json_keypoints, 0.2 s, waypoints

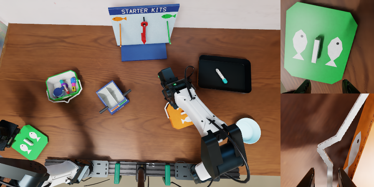R 332 -148 61, 11 -18 -98, -82 -57 1, 20. L 134 539 127, -4 11 -99, 94 -32 -8, 30. Camera 145 6 874, 25 1 -97, 3 -100 0
{"right": {"points": [318.3, -126.5, 178.2, 348.2, -136.1, 60.7, 315.2, -159.0, 61.0]}, "left": {"points": [139.6, 526.0, 246.4, 158.1, 531.3, 125.3, 110.7, 547.5, 129.2]}}

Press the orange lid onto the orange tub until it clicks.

{"right": {"points": [318.3, -126.5, 178.3, 348.0, -136.2, 60.7, 315.4, -158.9, 61.1]}, "left": {"points": [123.2, 531.9, 231.3, 144.3, 525.6, 110.7, 99.5, 547.5, 112.0]}}
